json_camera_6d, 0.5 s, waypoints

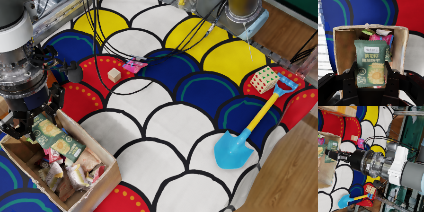R -259 48 594, -13 58 80, 62 -58 52, 50. Camera 744, 4 -49 -87
{"arm": {"position": [-0.259, 0.048, 0.594], "rotation": [-0.774, -0.565, 0.286, 0.620, -0.584, 0.523], "gripper": 0.050}}

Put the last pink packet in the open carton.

{"arm": {"position": [-0.260, 0.057, 0.602], "rotation": [-0.774, -0.565, 0.287, 0.620, -0.584, 0.525], "gripper": 0.074}}
